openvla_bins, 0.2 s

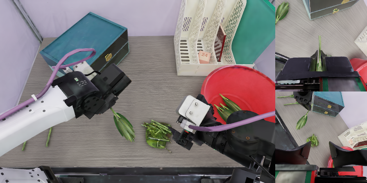R 114 73 481, -66 -33 67, 54 -83 11, 71. L -112 32 598, -19 -11 98, 79 -60 9, 7. Camera 707, -2 -50 -86

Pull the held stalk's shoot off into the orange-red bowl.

110 130 125 135 126 126 214 142 122 126 126 125 118 6
